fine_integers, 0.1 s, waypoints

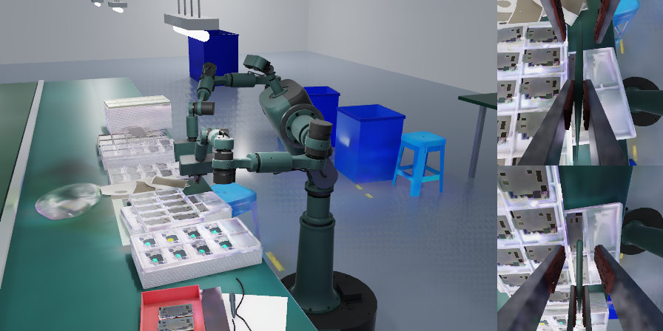R 584 -36 156, 1 0 -100, -99 -15 -1, 30. L 575 28 151, 9 -53 -84, -99 -15 -1, 7. Base. Head 11 62. Camera 638 1837 871, -14 -93 -34, -99 15 0
58439,-3610,15605,-23786,20441,-36,3021,57502,2811,15066,20539,-17643,6097,738,0,0,0,1931,10823

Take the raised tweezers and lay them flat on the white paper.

57944,-3535,16605,-23786,20468,-5,2984,57553,2857,14977,20477,-17666,6094,0,0,0,6,1932,10821
